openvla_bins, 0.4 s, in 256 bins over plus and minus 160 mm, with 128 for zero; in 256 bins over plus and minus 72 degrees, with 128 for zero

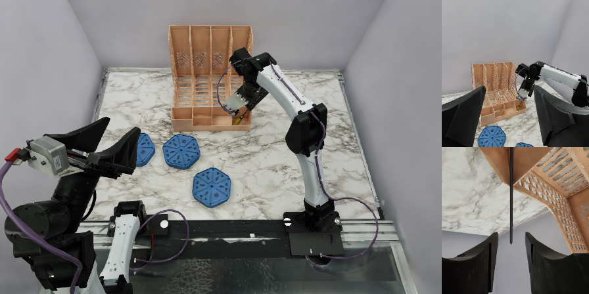R 140 -205 1035, 8 22 97, -69 -69 21, 36. L -196 -36 508, 35 -93 11, 90 30 -31, 70. Camera 967, 3 -48 -88

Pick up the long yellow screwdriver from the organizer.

130 130 140 128 129 129 71 128 128 128 128 128 128 204
